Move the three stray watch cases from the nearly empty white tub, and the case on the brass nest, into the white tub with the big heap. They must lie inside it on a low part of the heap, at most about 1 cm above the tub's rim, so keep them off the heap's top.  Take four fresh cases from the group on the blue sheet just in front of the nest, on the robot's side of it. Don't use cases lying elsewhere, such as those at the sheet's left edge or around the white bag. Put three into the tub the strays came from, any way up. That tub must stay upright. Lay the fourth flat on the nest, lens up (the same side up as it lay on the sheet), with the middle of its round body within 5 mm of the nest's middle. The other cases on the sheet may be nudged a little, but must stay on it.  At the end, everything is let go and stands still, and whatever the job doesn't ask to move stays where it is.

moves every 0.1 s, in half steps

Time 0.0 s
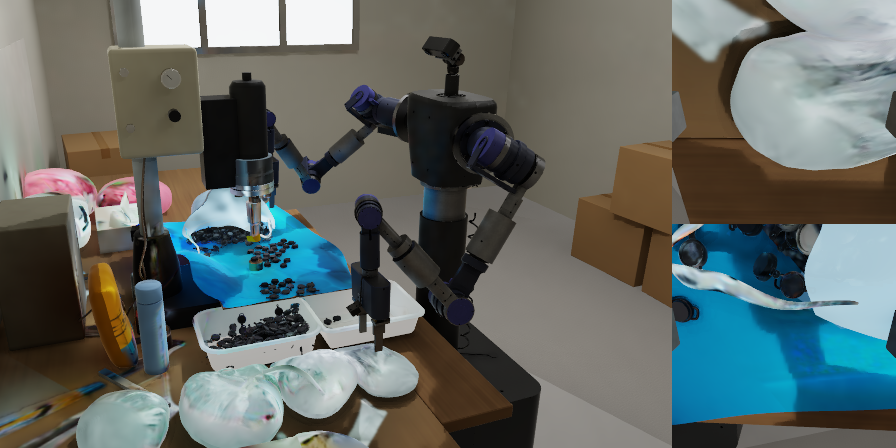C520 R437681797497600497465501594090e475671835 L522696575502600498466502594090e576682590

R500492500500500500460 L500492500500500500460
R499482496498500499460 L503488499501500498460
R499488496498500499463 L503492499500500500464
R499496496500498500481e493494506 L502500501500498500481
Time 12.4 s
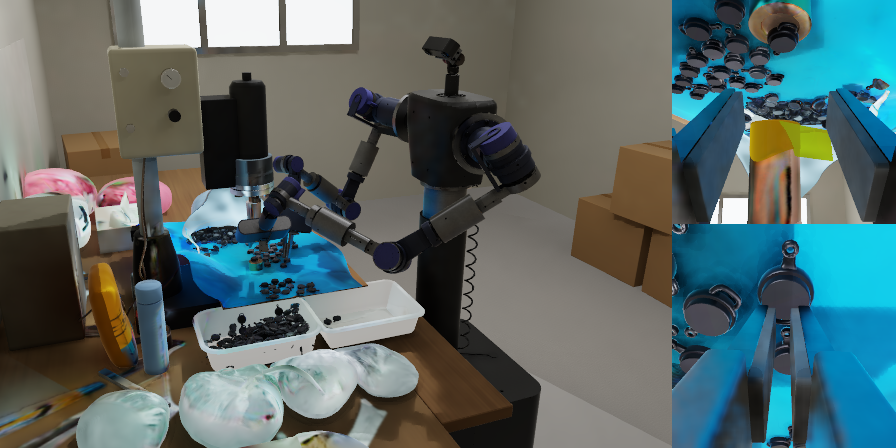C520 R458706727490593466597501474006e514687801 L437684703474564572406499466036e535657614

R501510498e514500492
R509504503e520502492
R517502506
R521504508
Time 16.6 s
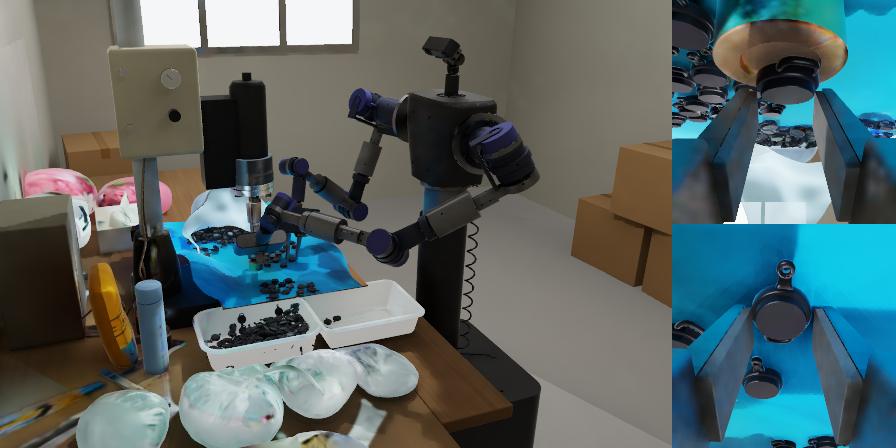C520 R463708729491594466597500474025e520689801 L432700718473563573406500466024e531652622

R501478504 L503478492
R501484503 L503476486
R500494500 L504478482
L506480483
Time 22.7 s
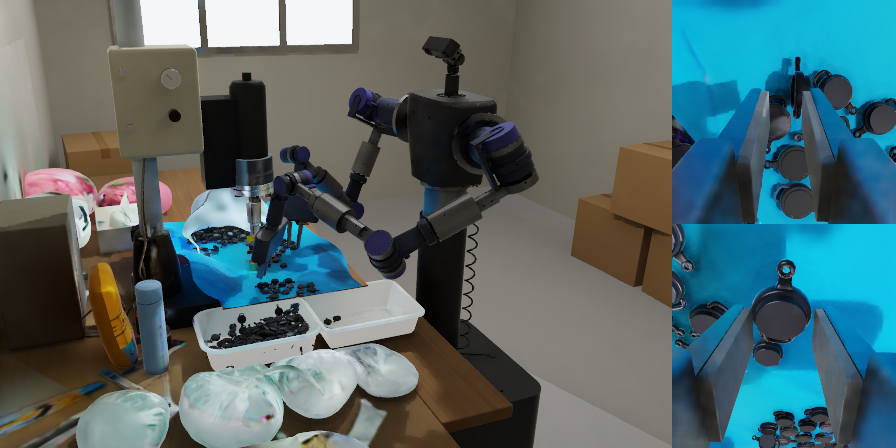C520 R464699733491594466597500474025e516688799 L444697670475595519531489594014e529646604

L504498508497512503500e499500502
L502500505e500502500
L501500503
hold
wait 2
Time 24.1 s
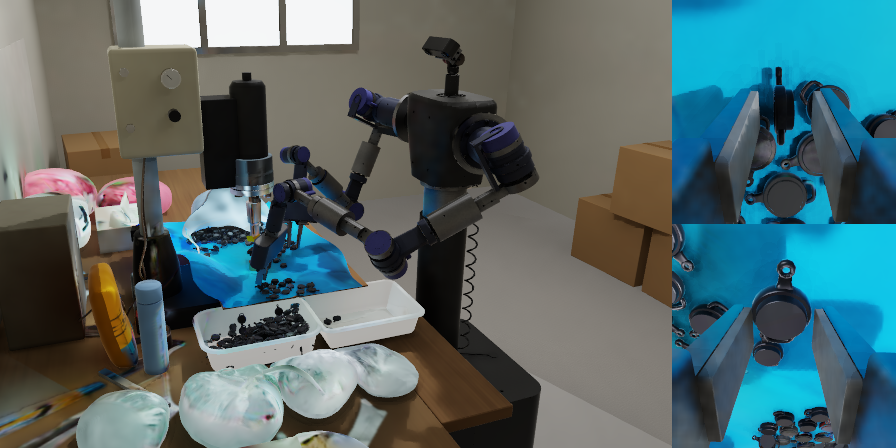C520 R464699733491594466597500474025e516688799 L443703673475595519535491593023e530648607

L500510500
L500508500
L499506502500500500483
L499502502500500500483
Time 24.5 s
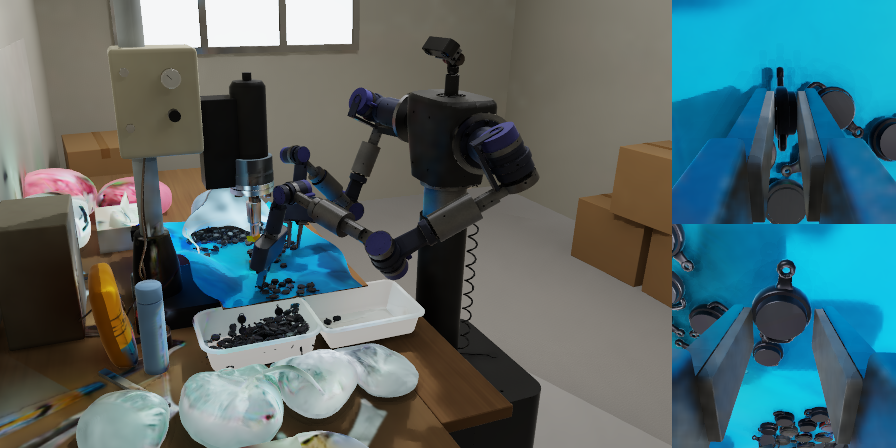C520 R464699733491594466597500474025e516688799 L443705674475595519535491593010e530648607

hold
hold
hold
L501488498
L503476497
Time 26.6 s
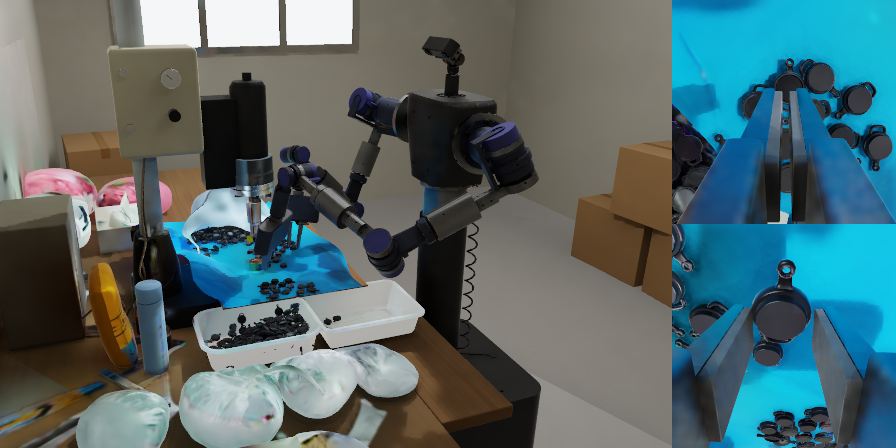C520 R464699733491594466597500474025e516688799 L446691671475595519536491593003e529645603

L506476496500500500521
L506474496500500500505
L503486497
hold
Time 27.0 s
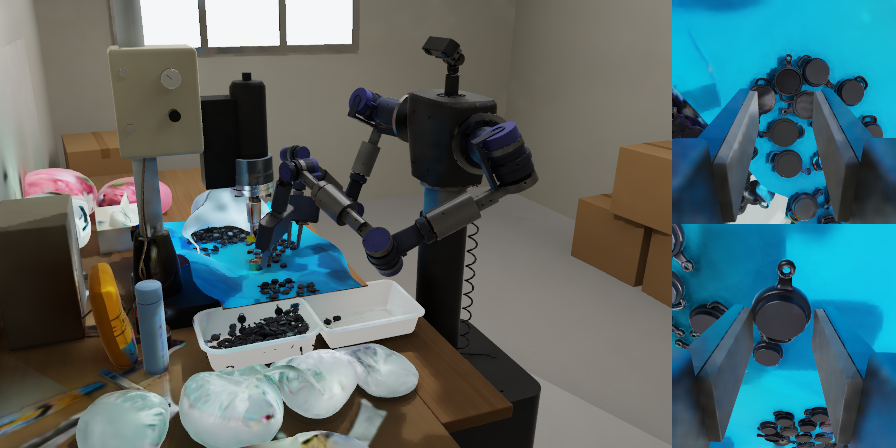C520 R464699733491594466597500474025e516688799 L448687670475595519536491593024e528644602

hold
hold
L499512504498500499482
L497522508494498498482
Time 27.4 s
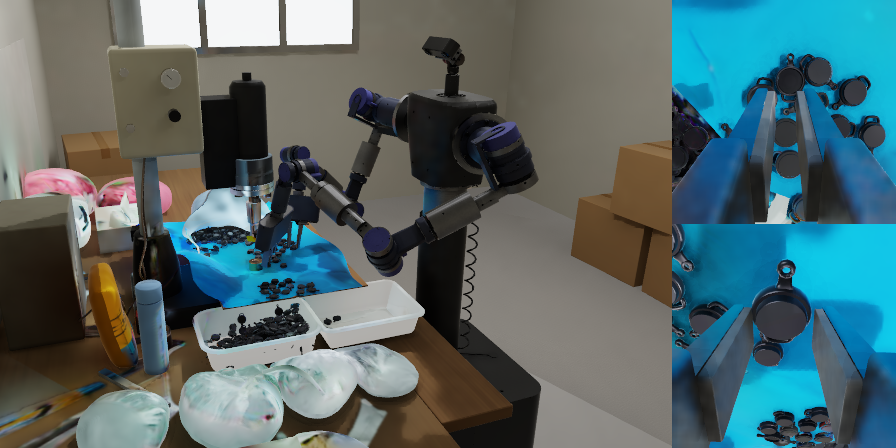C520 R464699733491594466597500474025e516688799 L448689670476595518535492593006e528644603

L495526509492498497500
L495526509494500498500
L497520508494500500500
L495520507494500500500
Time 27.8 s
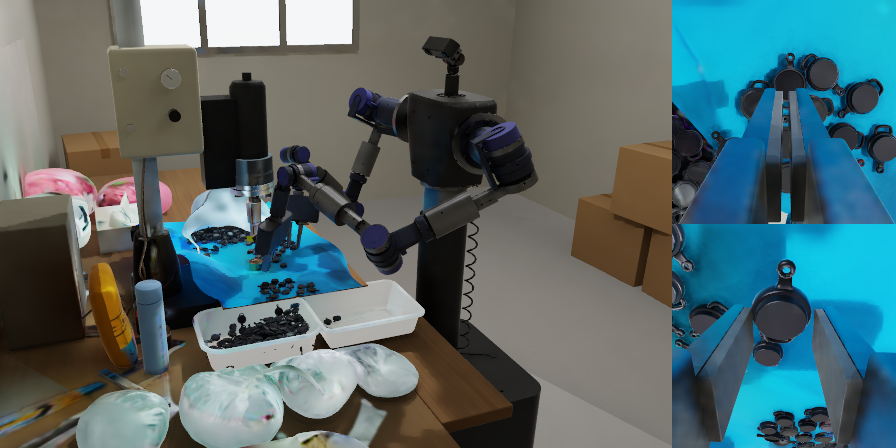C520 R464699733491594466597500474025e516688799 L447693672477596513535495594003e527644607

L495524509494500498500
L495526507494500498500
L495526509494500498500
L497522508494500498500
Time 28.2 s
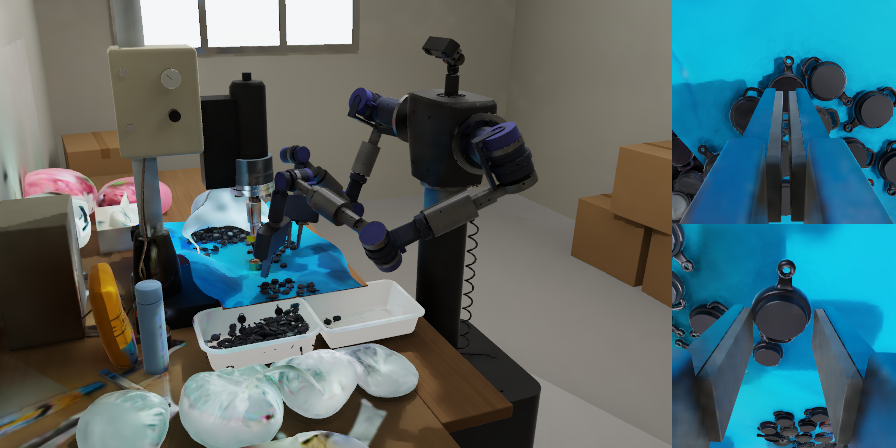C520 R464699733491594466597500474025e516688799 L446699673478597509534499594002e526643611

L496522505
L494526504
L495528502
L497520501
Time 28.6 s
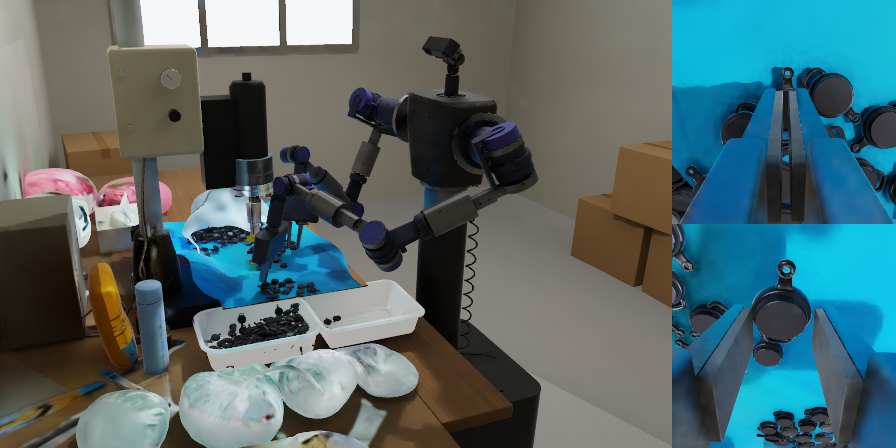C520 R464699733491594466597500474025e516688799 L444703674478597508534500594002e526644613

L496512501
L495512502
L497512503
L500510500
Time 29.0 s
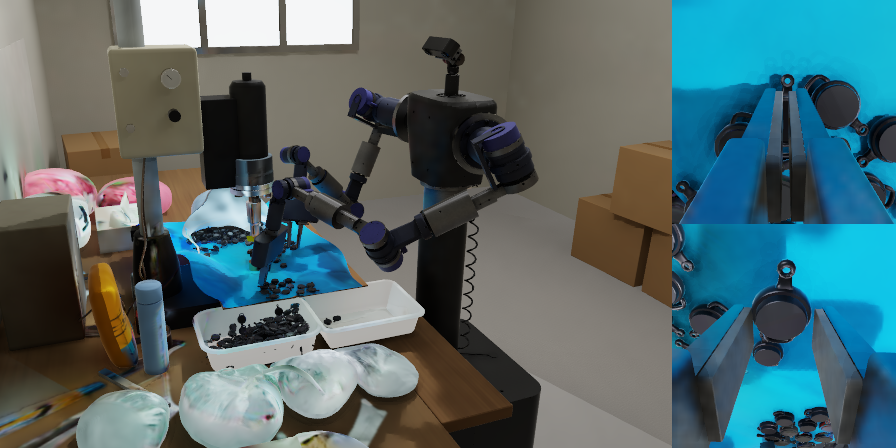C520 R464699733491594466597500474025e516688799 L443706675478597508534500594002e527644614

L500508500
L500506500
L489502502
L476500502
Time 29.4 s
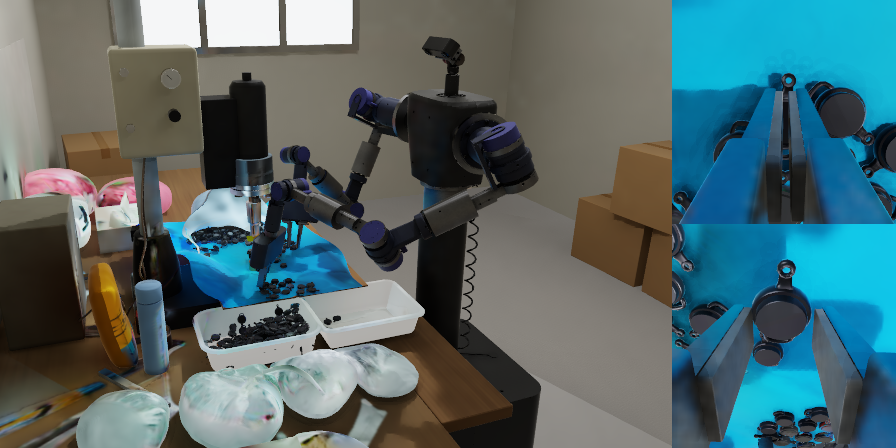C520 R464699733491594466597500474025e516688799 L442707675478597508534500594002e526643615

L471500502e485474512
L478500503e486476510
L478498503
L478500503
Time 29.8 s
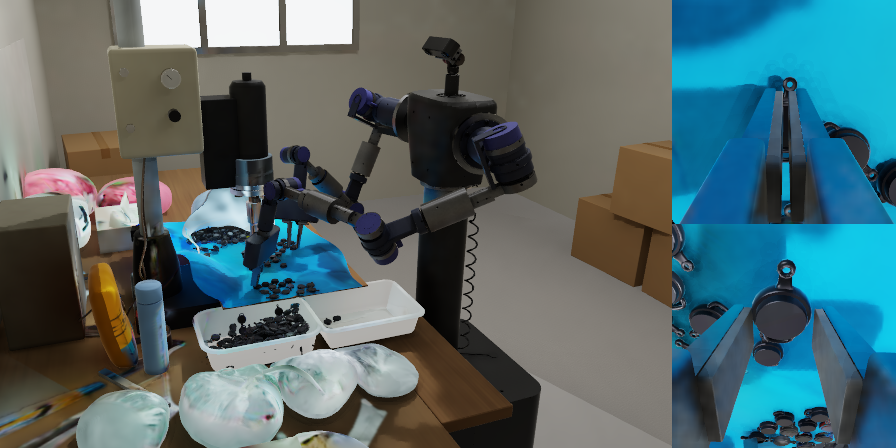C520 R464699733491594466597500474025e516688799 L437707676478597508534500594002e524639618

L476500502
L480500503
L500500500
L500500500
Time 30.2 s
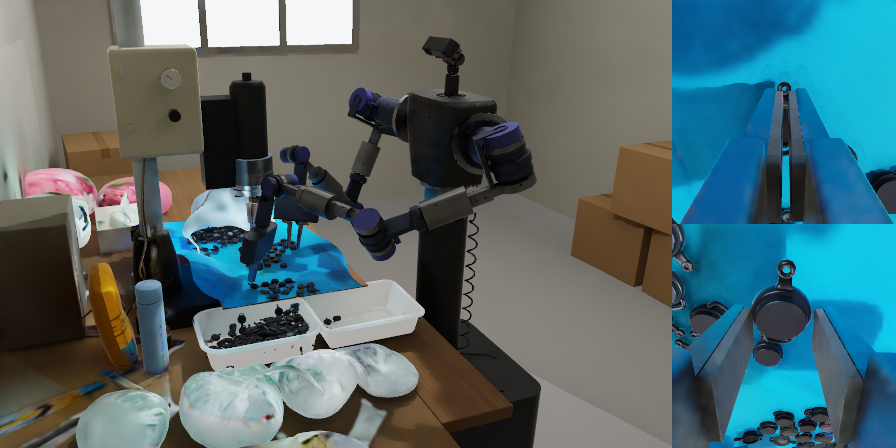C520 R464699733491594466597500474025e516688799 L435705676478597508534500594002e523637619

L504518495
L509506499
L506502502e501504496
hold
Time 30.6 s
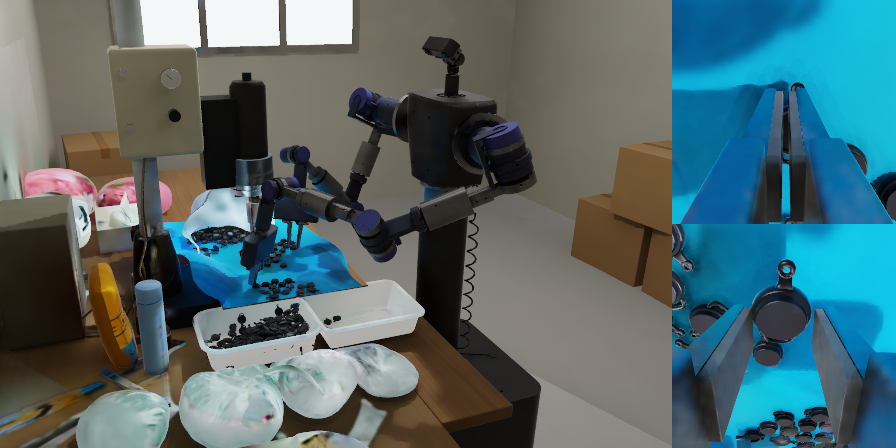C520 R464699733491594466597500474025e516688799 L435707676478597508535500594002e523638619

hold
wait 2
L500490500
L500480500
L507478498500500500534
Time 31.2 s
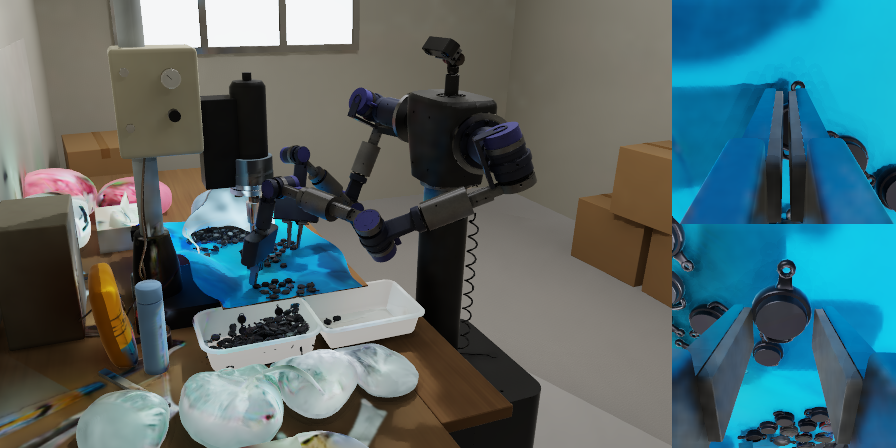C520 R464699733491594466597500474025e516688799 L436705676478597507535500594011e523638619

L516482497500500500534
L521482495500500500517
L523482496
L516488497
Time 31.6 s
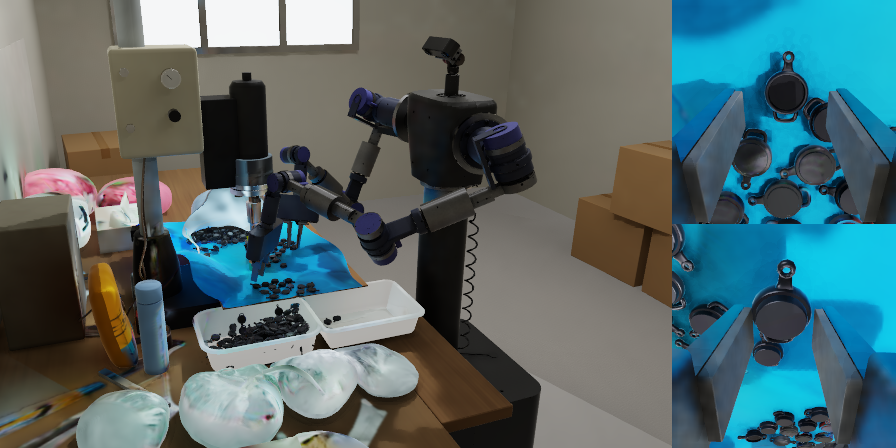C520 R464699733491594466597500474025e516688799 L440701675478597508535500594036e523639615

L505496498
hold
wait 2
L499502502501484498500
L499504504499466496500
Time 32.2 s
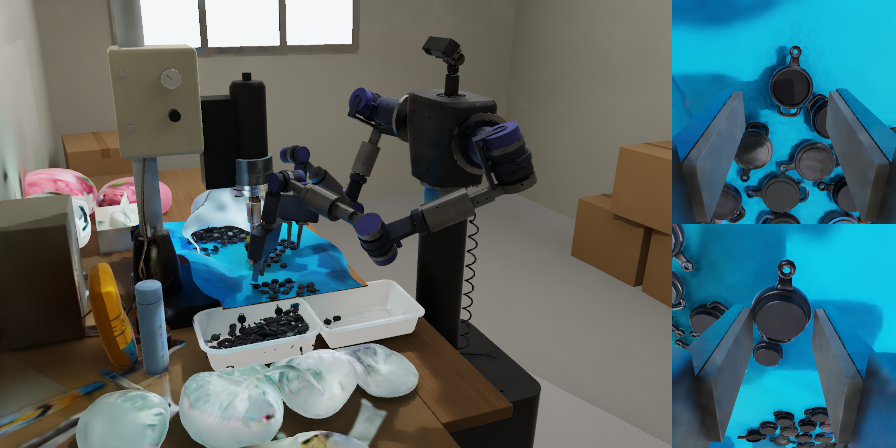C520 R464699733491594466597500474025e516688799 L441701675479598506526500597036e524639616

L498504506499464496500
L501506504499464496500
L501506504499464496500
L498506506499464496500
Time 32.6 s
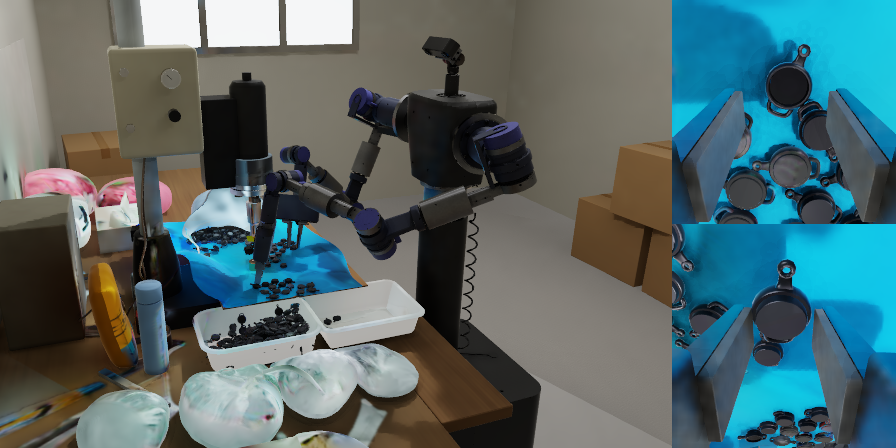C520 R464699733491594466597500474025e516688799 L441703676482598500497499600036e523638622

L497514503499480497500
L495522502e497494501
L493526502e497494497
L494518498
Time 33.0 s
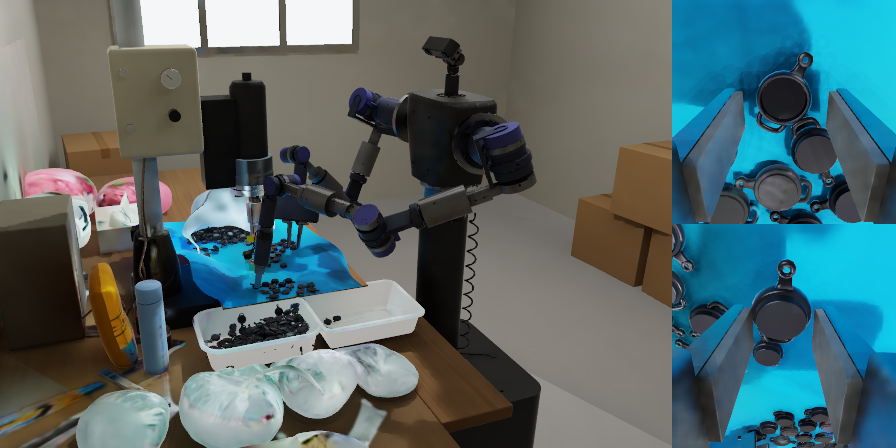C520 R464699733491594466597500474025e516688799 L440707676483598499492500600036e522636625

L498512499
L500512500
L500510500
L500508500
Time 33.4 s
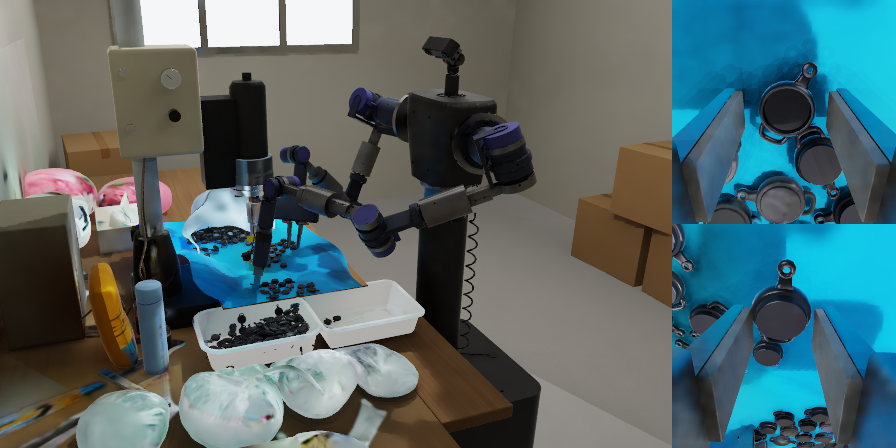C520 R464699733491594466597500474025e516688799 L439708676482598499492500600036e522636625

L500506500500500500478
L499504502502500501478e496494492
L508512501501500498490
L503502499500500500490
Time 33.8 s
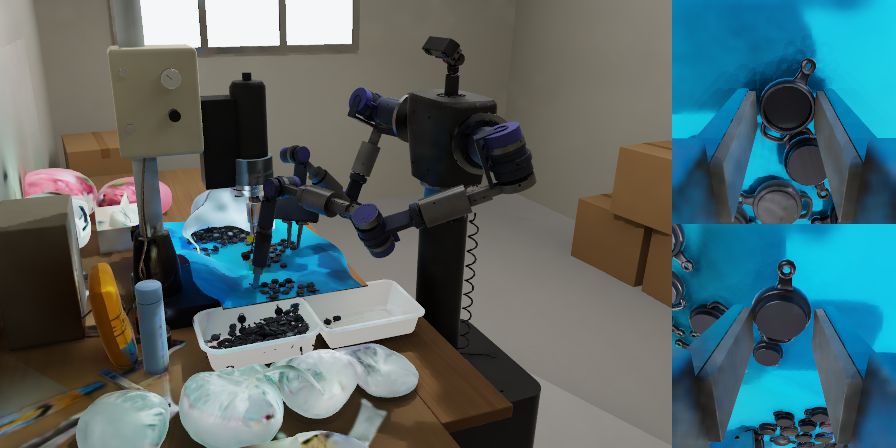C520 R464699733491594466597500474025e516688799 L438708676481598499492500600025e522635624

L502502501500500500490
L504492501
L504480499
L504474499
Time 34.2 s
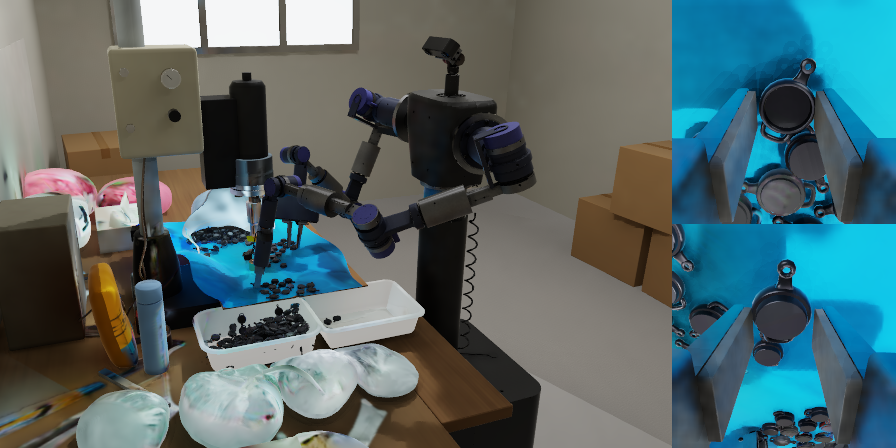C520 R464699733491594466597500474025e516688799 L440707676482598499492500600025e522635623

L504472501
L504472501
L506472500
L506472500
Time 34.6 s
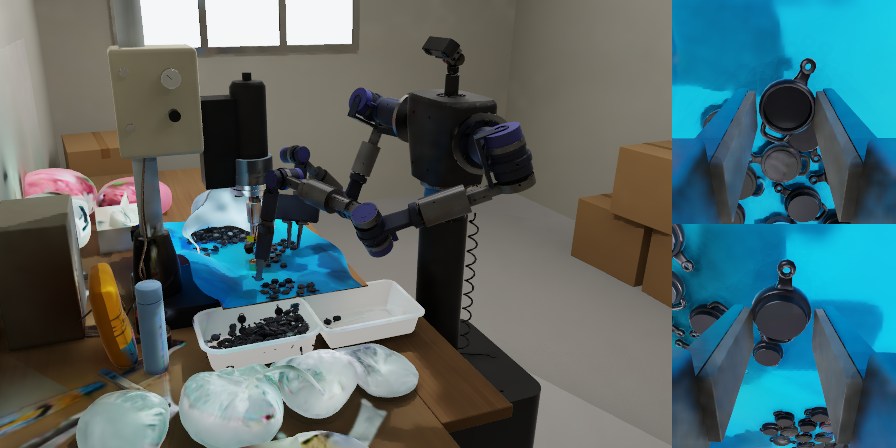C520 R464699733491594466597500474025e516688799 L441701676482598499492500600025e521634621

L502478501e491480488
L502476501e491478488
L504472499
L504472499
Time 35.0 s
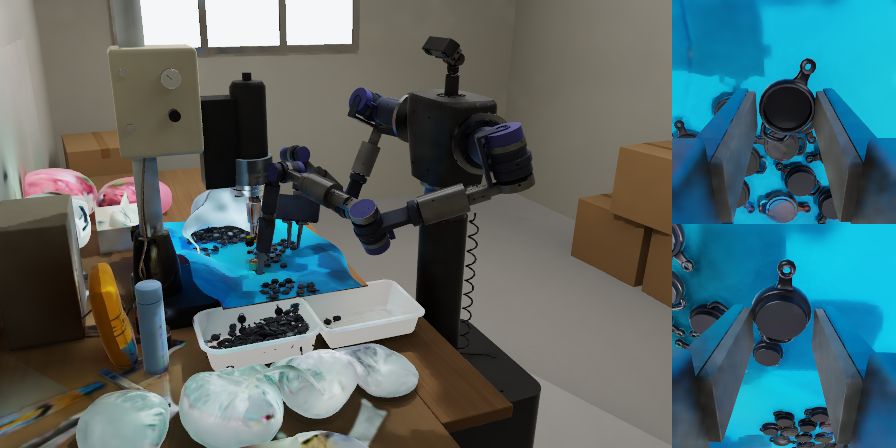C520 R464699733491594466597500474025e516688799 L442696676482598499492500600025e520631620

L504474501
L504472499
L504478501
L502490501
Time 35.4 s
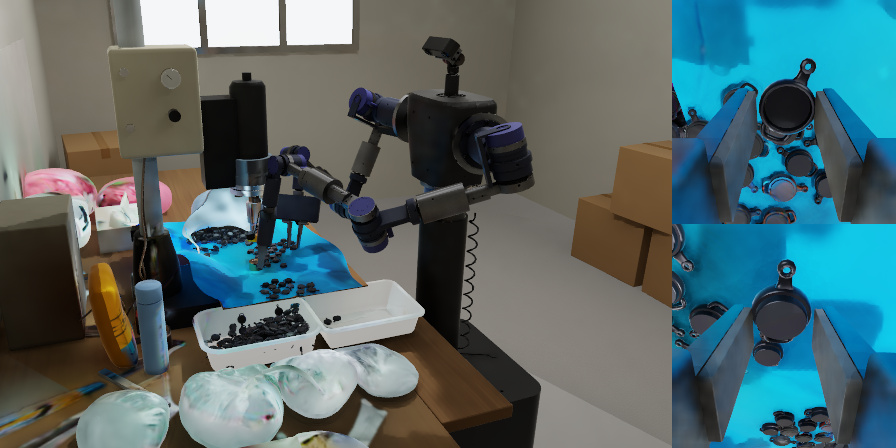C520 R464699733491594466597500474025e516688799 L443691676482598499492500600025e519629619

hold
hold
hold
L498502489503498499490
L496506477504496499490
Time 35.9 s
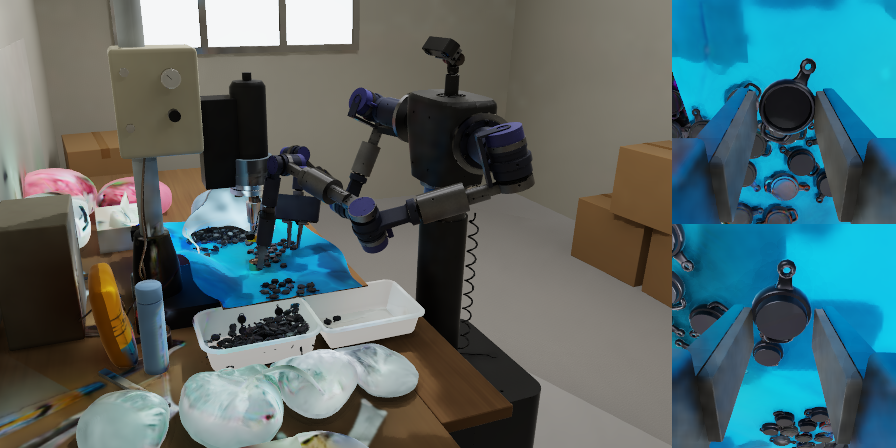C520 R464699733491594466597500474025e516688799 L442690675482598500491499600025e519629617

L495508473504494499490
L497506484
L497506484502496501490
L496506477502496501490
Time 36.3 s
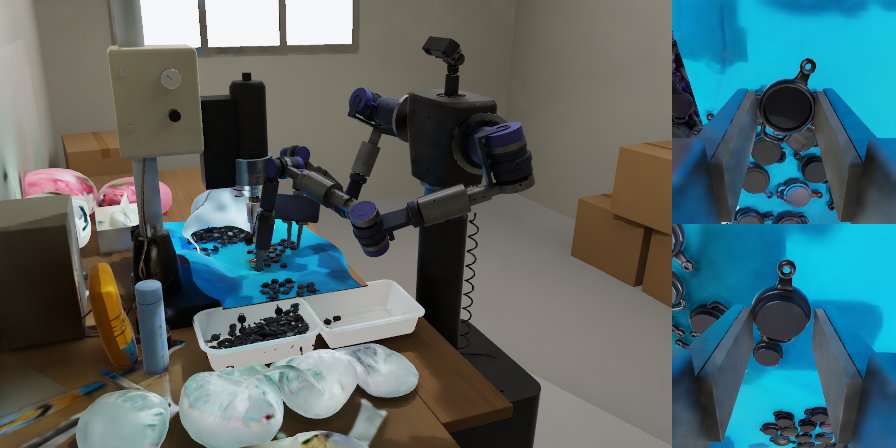C520 R464699733491594466597500474025e516688799 L442691671482598501488497599025e520630614

L494508475504496499490
L495510473504494499490
L495510473504494501490
L497506480
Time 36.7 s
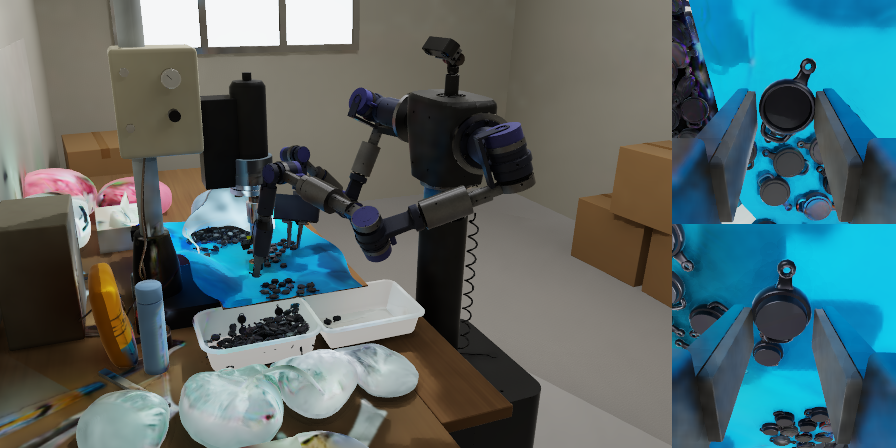C520 R464699733491594466597500474025e516688799 L441693665482598503484494599025e521632609

L497506480503496499490
L496508477504494499490
L494508475504494499490
L495510473
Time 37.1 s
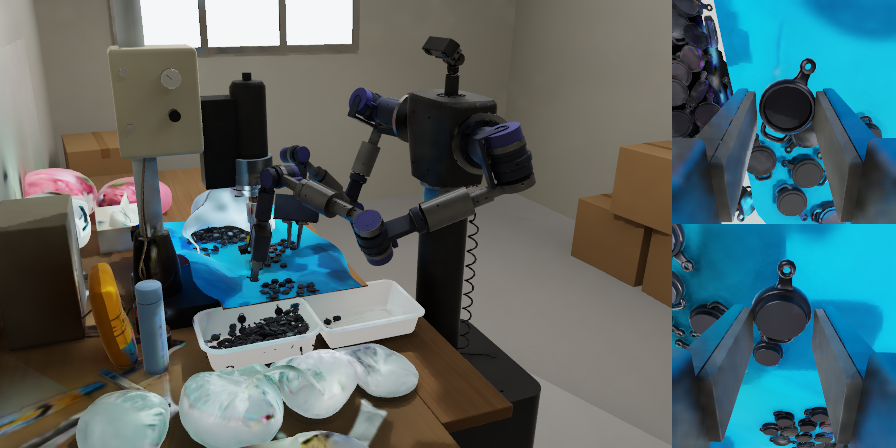C520 R464699733491594466597500474025e516688799 L440695660482598505480491598025e522634605

L495510473504496501490
L494510475504494501490
L496510475504494499490
L496508477504496499490
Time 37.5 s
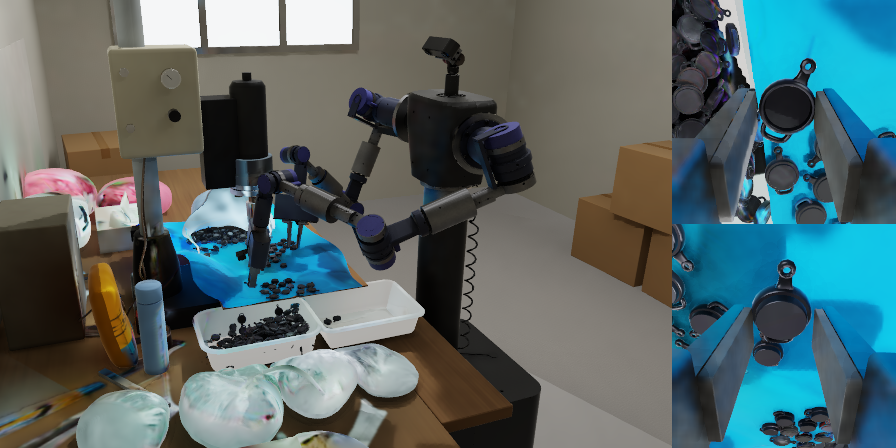C520 R464699733491594466597500474025e516688799 L439697655481598507477488597025e524635601

L497510473503496499490
L496510475503496499490
L494510475504494501490
L494510475504494501490
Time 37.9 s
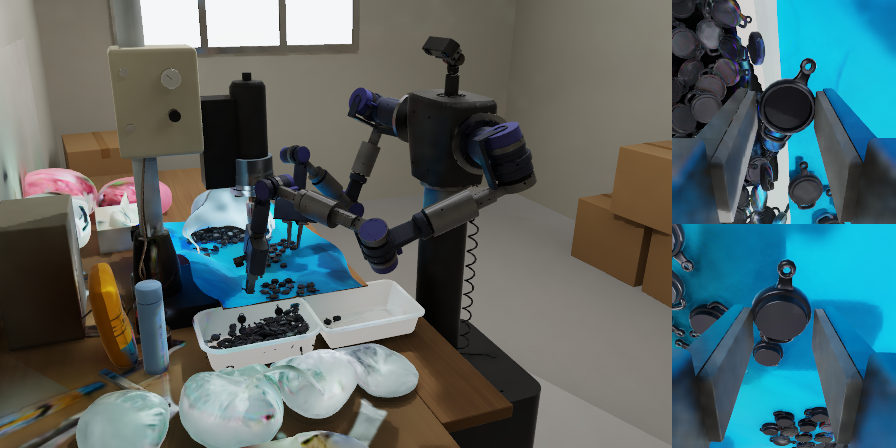C520 R464699733491594466597500474025e516688799 L438699649481598509473486595025e525636597

L496510475504496499490
L496510475504496499490
L497506484
L497508486502496501490
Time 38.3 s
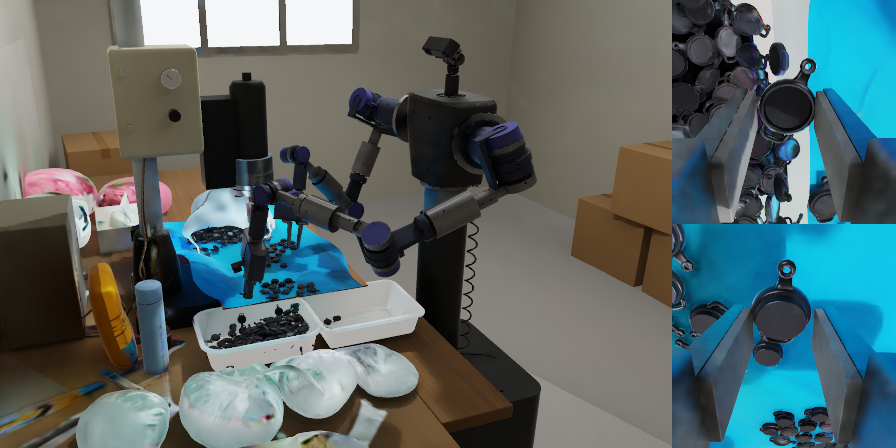C520 R464699733491594466597500474025e516688799 L437701645481598511470484594025e527638594

L495512479503496499490
L496514475504496499490
L496514475504494501490
L496514475504494501490
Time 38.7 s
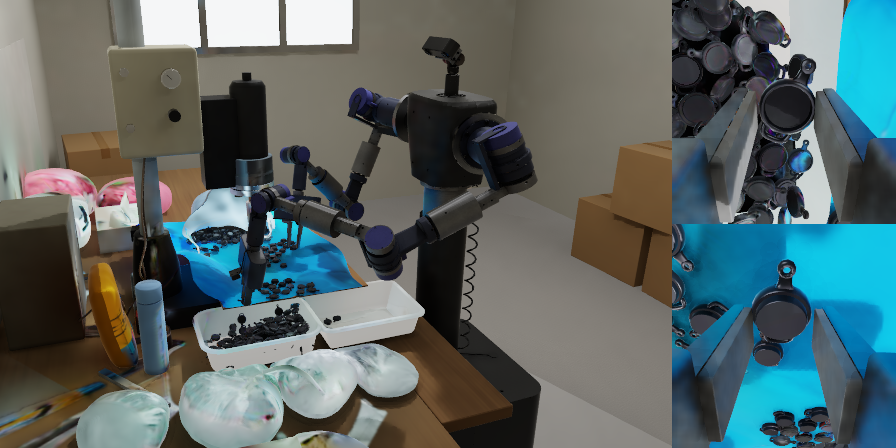C520 R464699733491594466597500474025e516688799 L436704640481597513467481592025e528639592

L496514477504496499490
L496512482
L498514482503496499490
L496518482504494499490
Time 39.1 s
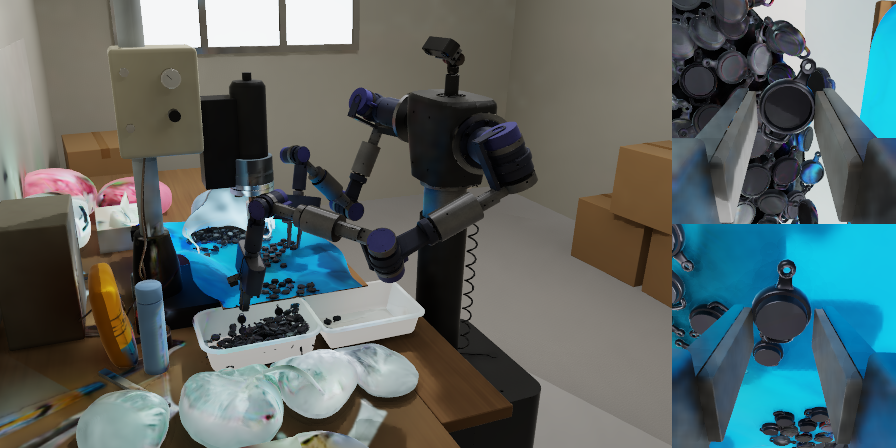C520 R464699733491594466597500474025e516688799 L435706636480597514465479591025e529640590

L497520480504494501490
L498520482504496501490
L496520482504496499490
L498512489
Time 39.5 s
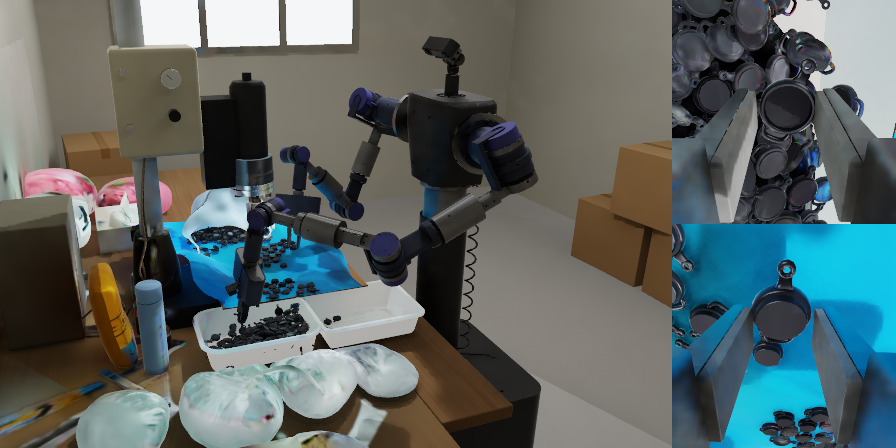C520 R464699733491594466597500474025e516688799 L434710632480596517461476589025e531642588

L499514491
L498522489
L498526487
L499520491
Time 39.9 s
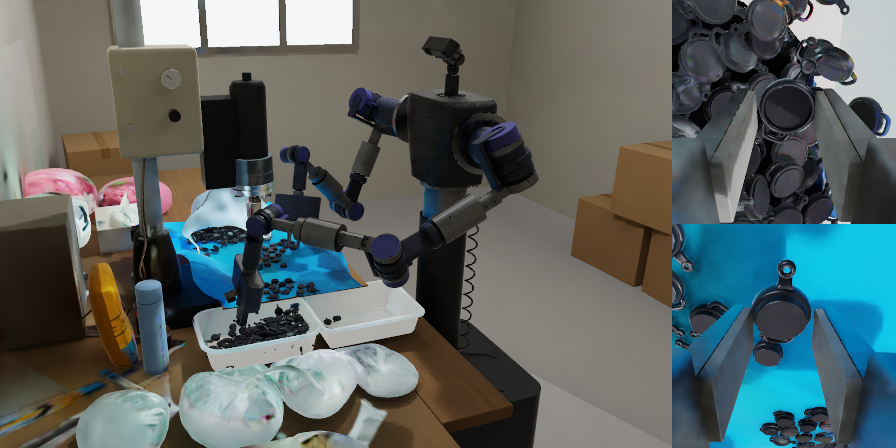C520 R464699733491594466597500474025e516688799 L434714630480596517461476589025e532643588

L498520493
L497524490
L499522491
L501508498500500500514
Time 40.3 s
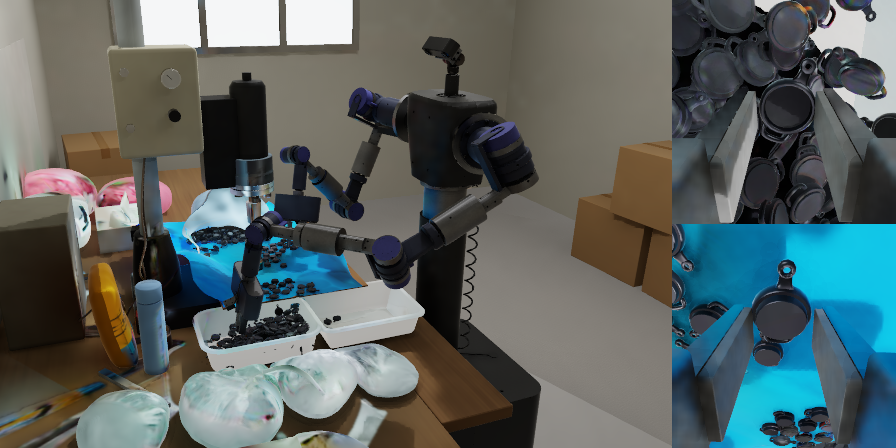C520 R464699733491594466597500474025e516688799 L433718627479596517460476589029e533644588

L500502500500500500511
hold
hold
hold
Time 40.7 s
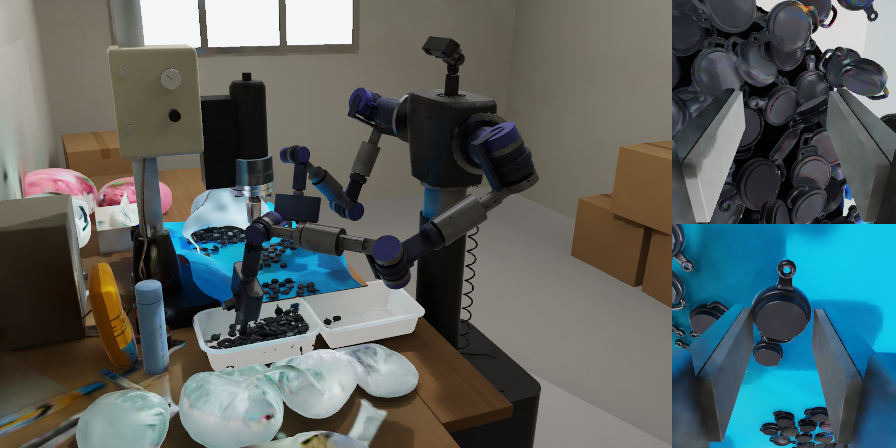C520 R464699733491594466597500474025e516688799 L433718627479596517460476589036e533644588

hold
L500488500
L499476502
L500470500
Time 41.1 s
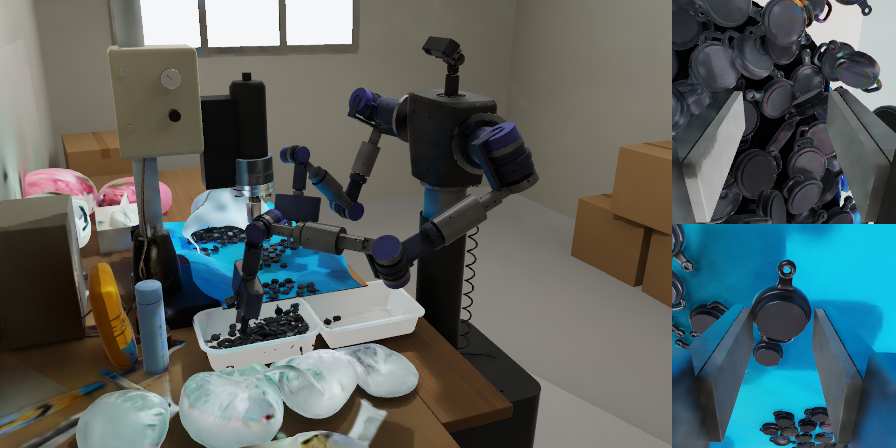C520 R464699733491594466597500474025e516688799 L434716628480596517461476589036e532643588

L500470500
L498472499
L498472499
L500470500
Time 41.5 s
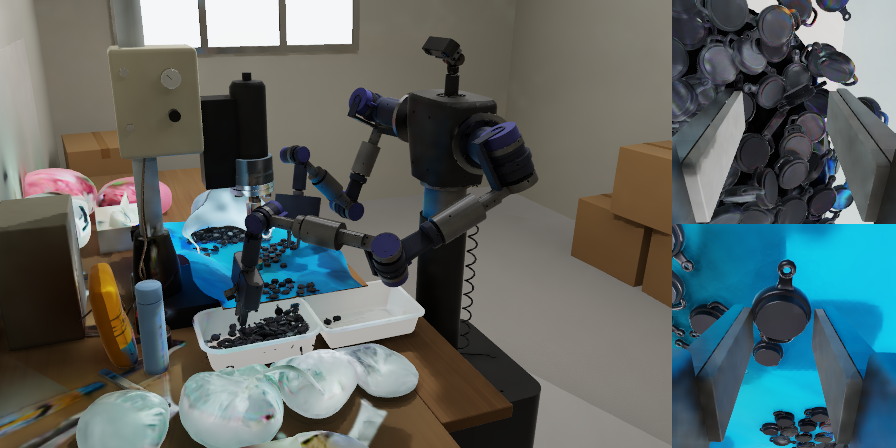C520 R464699733491594466597500474025e516688799 L434710628480596517461476589036e532641586

L500482500
L498482499
L501474498
L500470500
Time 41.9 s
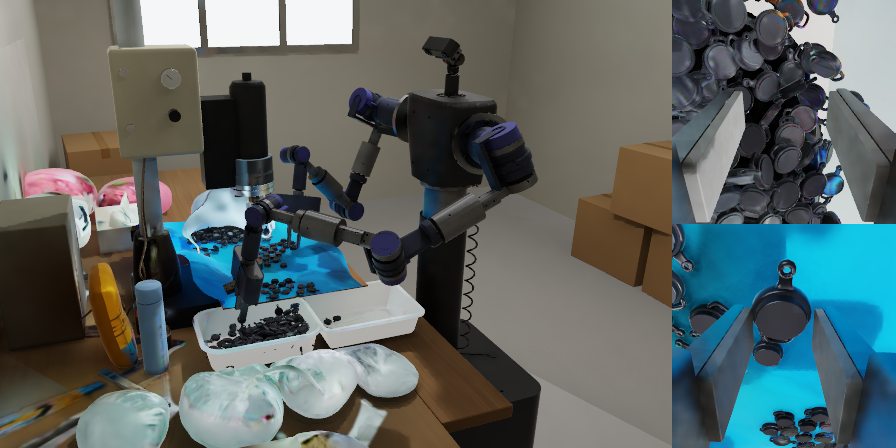C520 R464699733491594466597500474025e516688799 L434706628480596517461476589036e531640585

L498472499
L498472499
L500482500
L500494500
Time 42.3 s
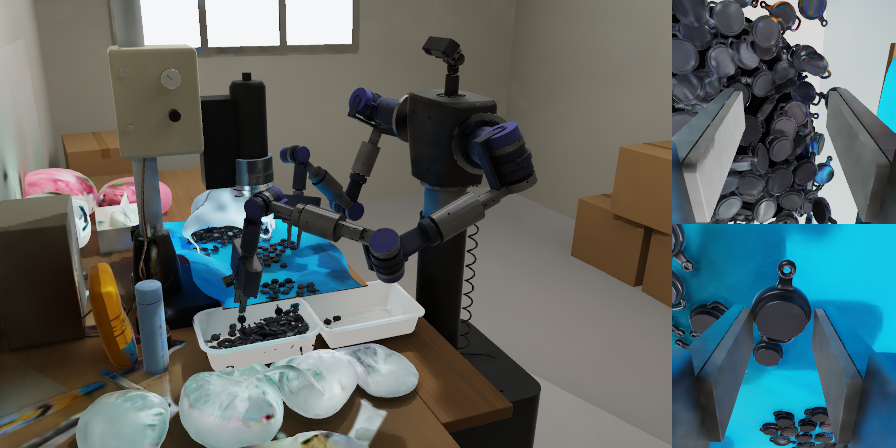C520 R464699733491594466597500474025e516687799 L434701628480596517461476589036e530638585

hold
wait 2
R465500479491496501490e486496497
R385494441470488506490e455486494
R325478421454486511490e431478492
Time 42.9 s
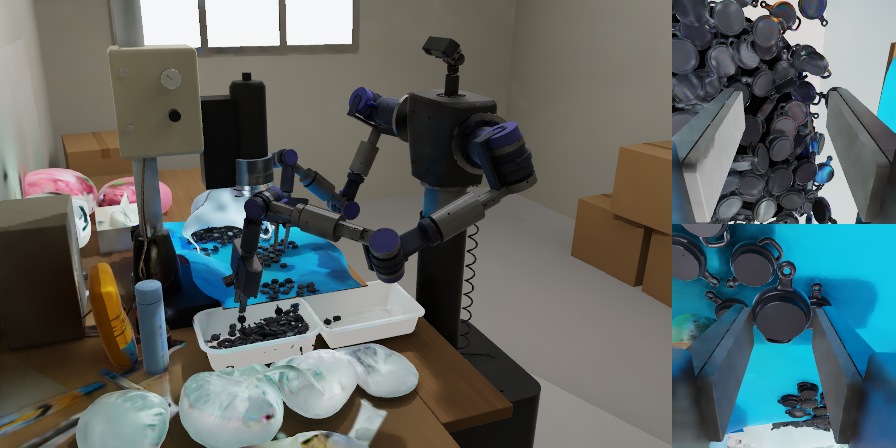C520 R448698724491587452598500481025e511686799 L434701628480596517461476589036e530638585

R355472443461492509490e441480493
R436484477482498502490e472490496
R487494495
hold
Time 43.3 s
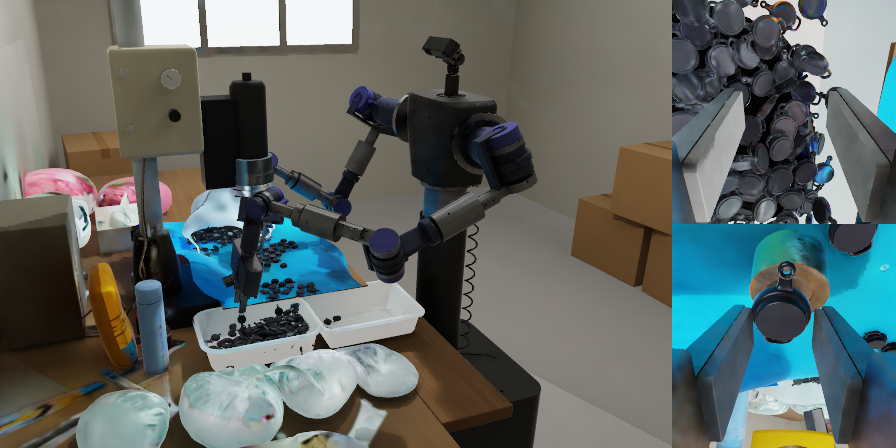C520 R434695719489580441598500483025e505684798 L434701628480596517461476589036e530638585

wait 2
R500514487e506502496
R500538466e514502490
R501542462e517502489
R503522480e508500495
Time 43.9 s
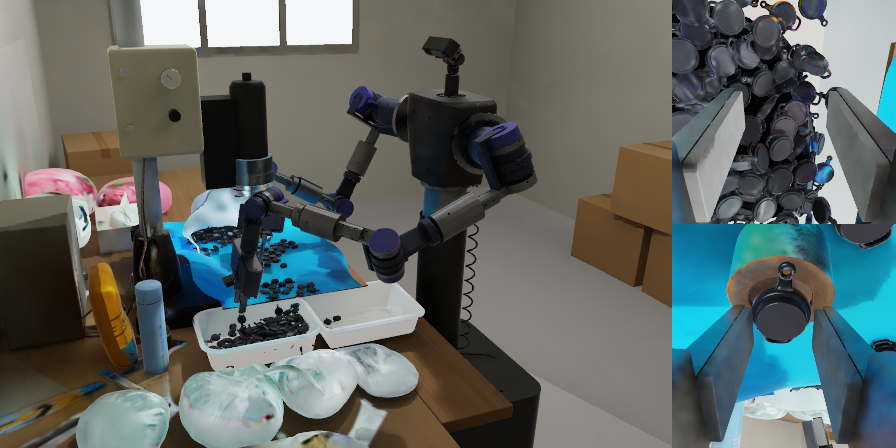C520 R434701714490580441599500483025e507684796 L434701628480596517461476589036e530638585

R501504496
hold
hold
hold
R502502501500500500514
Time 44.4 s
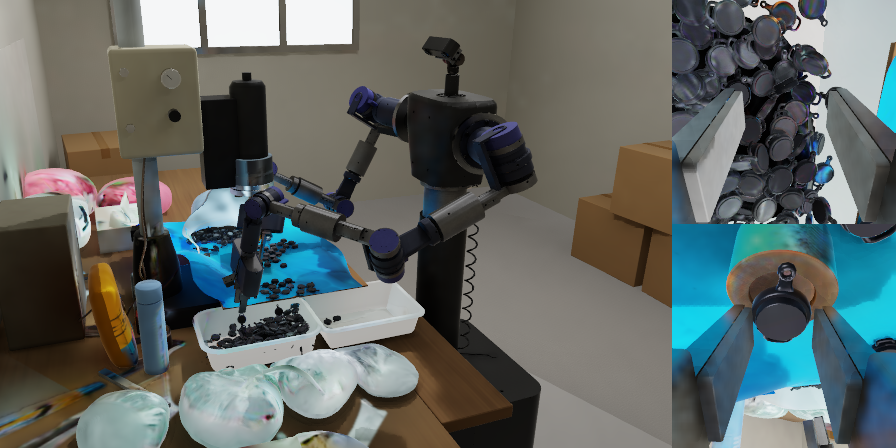C520 R434701713489580441598500483029e507684796 L434701628480596517461476589036e530638585

R500502500500500500511
hold
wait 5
R501496503
R501492503
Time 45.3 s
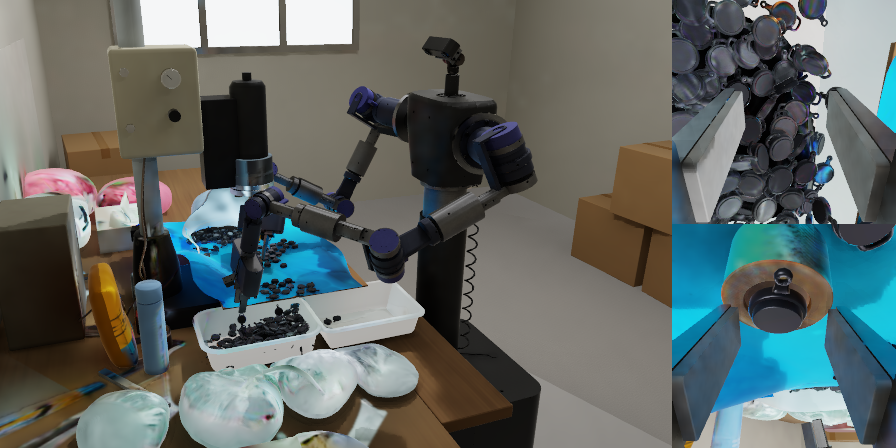C520 R434702714490580441599500483036e507684796 L434701628480596517461476589036e530638585

R499492502
R499494502
R501494503
R501492503
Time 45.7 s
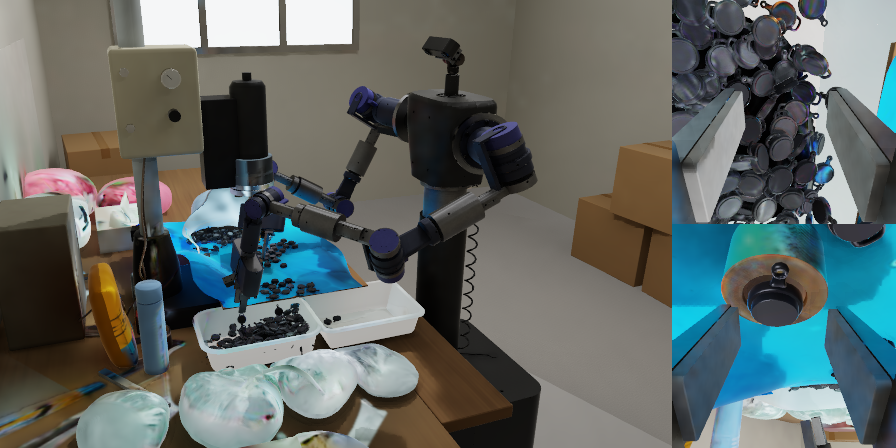C520 R435700714490580441599500483036e507684796 L434701628480596517461476589036e530638585

R499492502
R499494502
R501488509
R502482518
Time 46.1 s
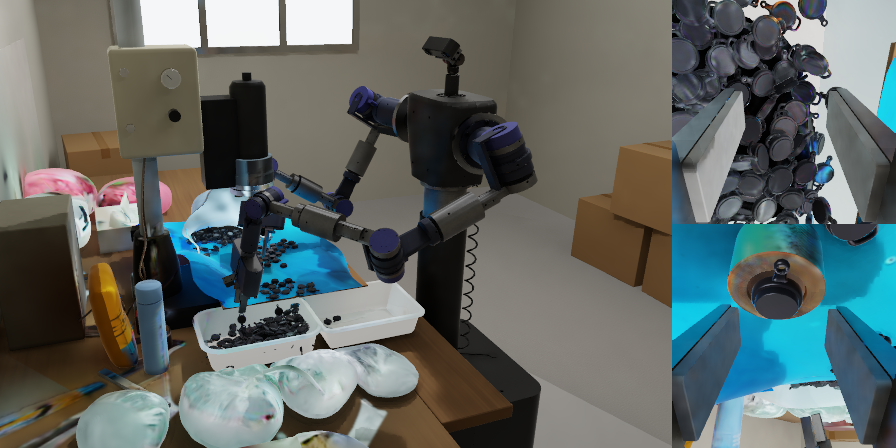C520 R435698716490580441599500483036e506684796 L434701628480596517461476589036e530638585

R503480520
R503482520
R502488513
R501496504
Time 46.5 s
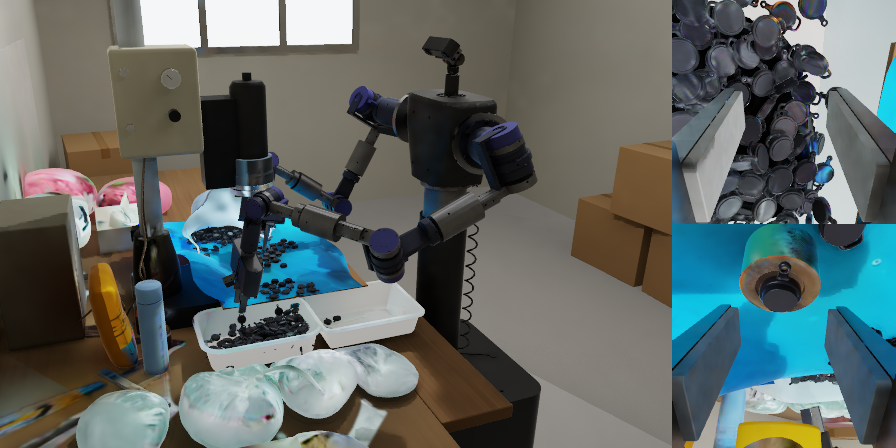C520 R435695719490580441599500483036e505684797 L434701628480596517461476589036e530638585

hold
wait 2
L504502501500498500500e500502500
L510504508501496498500e503508503
L521508518502492494500e506514507
